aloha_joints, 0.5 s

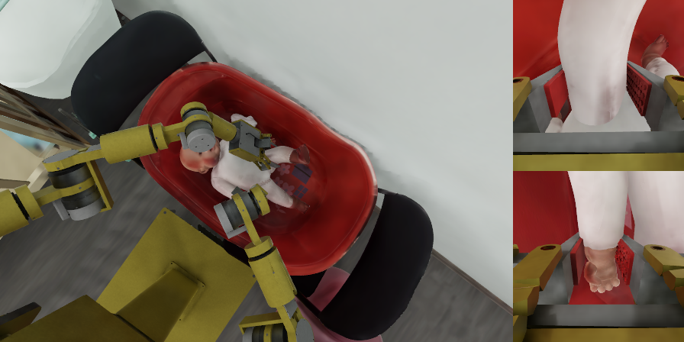R joints -39 113 -150 50 41 -92 157, 468 -27 155, -9 10 -99, 99 -11 -10, 28. L joints -146 -108 138 -30 -56 52 24, 645 -27 173, 19 -60 -78, -82 -53 20, 49. Camera 495 -58 1142, 8 6 -100, 57 -82 0
[-2.546, -1.893, 2.411, -0.530, -0.977, 0.908, 0.426, 0.60, -0.680, 1.974, -2.619, 0.868, 0.713, -1.612, 2.741, 0.34]

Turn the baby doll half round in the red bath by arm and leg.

[-2.468, -1.923, 2.384, -0.346, -1.098, 0.703, 0.817, 0.15, -0.836, 2.003, -2.616, 0.761, 0.565, -1.412, 2.776, 0.00]
